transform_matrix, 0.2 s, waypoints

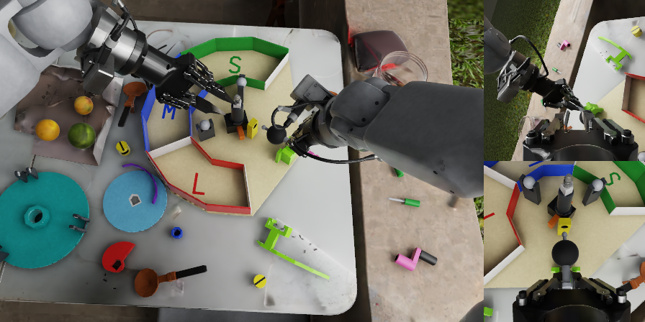R 483 -115 102, 25 26 -93, 82 -56 6, 12. L 464 14 281, -8 -74 -67, -31 66 -69, 27. Camera 122 -27 896, 37 1 -93, 4 -100 0
right matrix: 0.509 0.824 0.250 0.483 0.783 -0.564 0.264 -0.115 0.359 0.061 -0.931 0.102; gripper: 0.012
left matrix: -0.948 -0.307 -0.081 0.464 -0.149 0.656 -0.739 0.014 0.280 -0.689 -0.668 0.281; gripper: 0.027

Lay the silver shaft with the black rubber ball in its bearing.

right matrix: 0.507 0.824 0.252 0.487 0.783 -0.563 0.265 -0.112 0.360 0.063 -0.931 0.097; gripper: 0.000
left matrix: -0.948 -0.307 -0.081 0.464 -0.149 0.656 -0.740 0.014 0.280 -0.689 -0.668 0.281
